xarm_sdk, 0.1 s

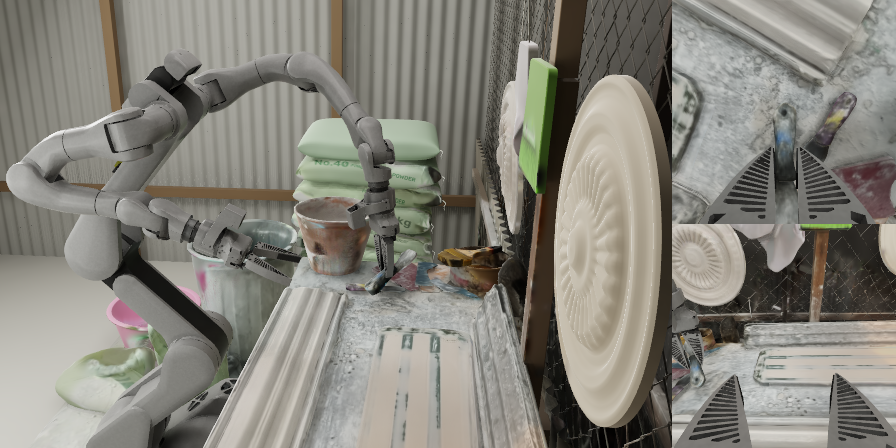R 343 -258 217, 94 -1 -35, -1 -100 -1, 118. L 558 23 101, 11 0 -99, -45 89 -5, 28. Camera 608 -1699 865, -10 93 -34, 99 11 0
right.set_servo_cartesian([342.8, -257.8, 216.5, -178.7, -69.6, -1.8])
right.set_gripper_position(838)
left.set_servo_cartesian([558.4, 22.9, 100.9, -177.3, 5.7, -152.9])
left.set_gripper_position(195)

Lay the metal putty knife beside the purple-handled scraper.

left.set_servo_cartesian([555.7, 18.5, 96.2, -178.9, 5.7, -169.4])
left.set_gripper_position(152)
